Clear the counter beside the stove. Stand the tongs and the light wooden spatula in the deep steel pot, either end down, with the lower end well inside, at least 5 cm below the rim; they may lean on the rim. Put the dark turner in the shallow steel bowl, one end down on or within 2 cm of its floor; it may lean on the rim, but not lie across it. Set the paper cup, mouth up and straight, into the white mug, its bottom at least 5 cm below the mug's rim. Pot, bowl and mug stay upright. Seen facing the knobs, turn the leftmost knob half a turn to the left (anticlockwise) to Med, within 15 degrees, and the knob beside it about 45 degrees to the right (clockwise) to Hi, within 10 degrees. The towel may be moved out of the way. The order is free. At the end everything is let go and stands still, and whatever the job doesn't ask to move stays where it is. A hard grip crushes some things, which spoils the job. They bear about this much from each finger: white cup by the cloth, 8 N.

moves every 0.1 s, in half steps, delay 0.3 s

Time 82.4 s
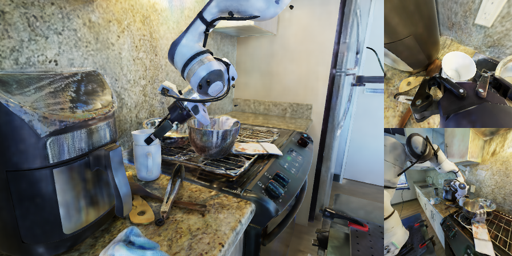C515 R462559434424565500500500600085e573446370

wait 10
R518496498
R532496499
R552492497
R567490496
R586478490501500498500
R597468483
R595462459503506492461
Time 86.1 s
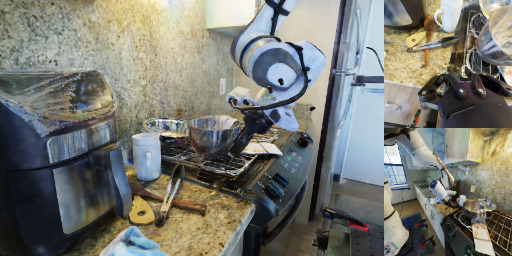C515 R528566412451583525538494592045e599426350

R584520483495510507500
R584518485496510505500
R581518488498510506500
R554508491499506508500
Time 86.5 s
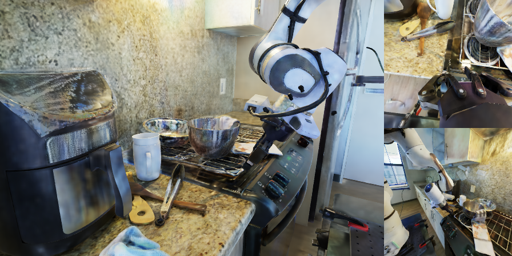C515 R540570410454585525542496591045e602426350

R547506493499506508500
R542504496499506508500
R540502495500508506500
R530500498502506507500
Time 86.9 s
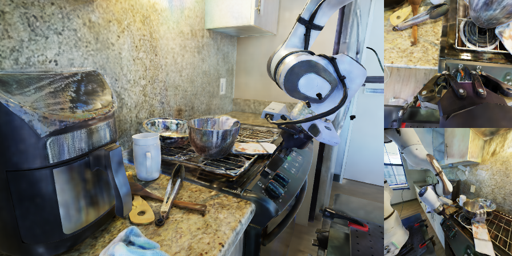C515 R553575408458587525548498588045e605425351

R526498499504506508500
R521496501503504510500
R518496502503504510500
R516494503503502510500
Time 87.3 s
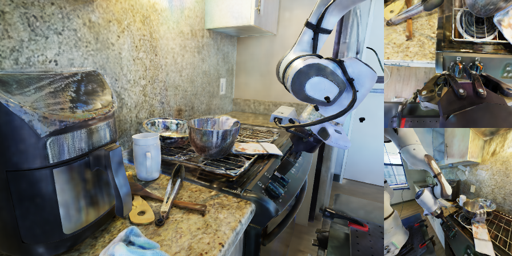C515 R560578406460588525552499585045e606425351

R514494503504502508500
R514494503504502508500
R514494503504502508500
R509494505504502508500
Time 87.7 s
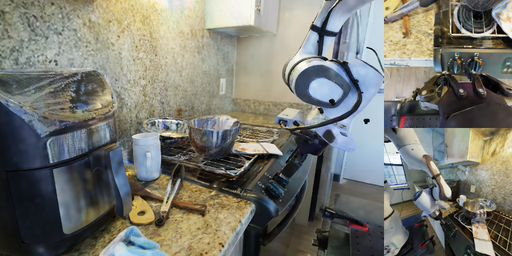C515 R564580406461589525554500584045e606425352

R504492506504500508500
R500490506503500510500
R496488505503500510500
R496488505503500510500
